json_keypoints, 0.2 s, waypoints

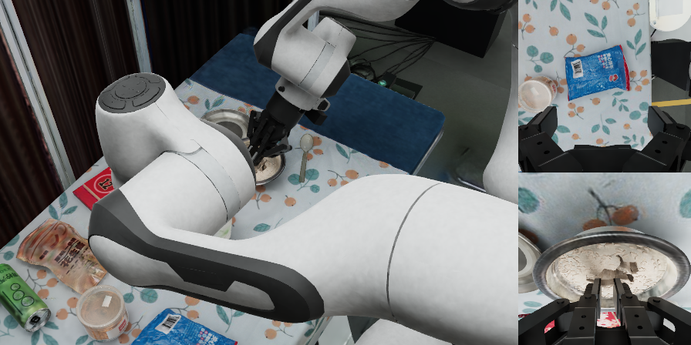R 511 -143 47, 19 59 -79, -96 30 0, 13. L 321 254 296, -3 0 -100, -100 1 3, 85. Camera -57 523 1045, 41 -49 -77, -77 -64 1
{"right": {"points": [488.4, -213.6, 141.7, 526.4, -147.7, 47.4, 495.1, -138.0, 47.3]}, "left": {"points": [324.6, 254.4, 415.8, 268.7, 254.7, 297.4, 373.5, 253.8, 294.3]}}

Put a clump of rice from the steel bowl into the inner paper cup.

{"right": {"points": [487.0, -213.7, 150.7, 524.6, -147.9, 56.3, 493.3, -138.3, 56.2]}}
